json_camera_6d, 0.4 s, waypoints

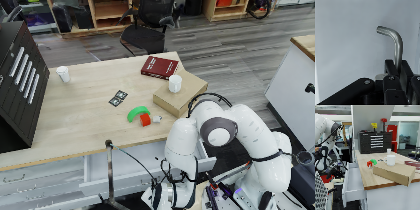R -23 430 1187, -17 -15 97, 13 98 18, 8. Camera 1057, 0 -66 -75
{"arm": {"position": [-0.023, 0.430, 1.187], "rotation": [0.977, -0.156, 0.144, 0.129, 0.976, 0.176], "gripper": 0.008}}

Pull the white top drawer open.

{"arm": {"position": [-0.019, 0.447, 1.171], "rotation": [0.977, -0.162, 0.139, 0.139, 0.977, 0.163], "gripper": 0.028}}
